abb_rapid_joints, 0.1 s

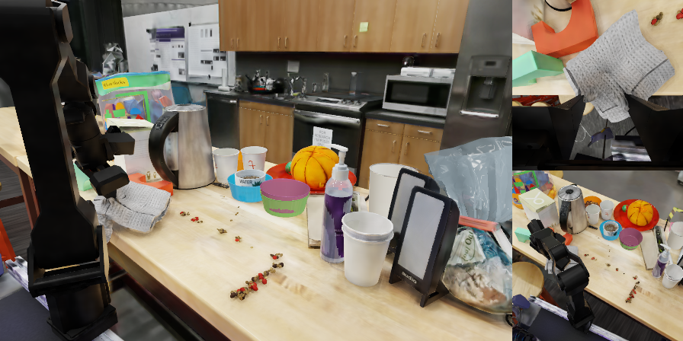R joints 55 88 56 -40 7 68, 204 250 79, 28 18 -94, -22 -95 -24, 53. Camera -166 -405 357, 78 54 -33, 57 -82 0
MoveAbsJ [54.5,87.9,55.5,-39.8,7.2,68.1], vmax, fine, tool0;
g_MoveTo 53.1;

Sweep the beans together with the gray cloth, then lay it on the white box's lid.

MoveAbsJ [55.1,88.5,55.1,-39.0,7.7,68.7], vmax, fine, tool0;
g_MoveTo 46.8;
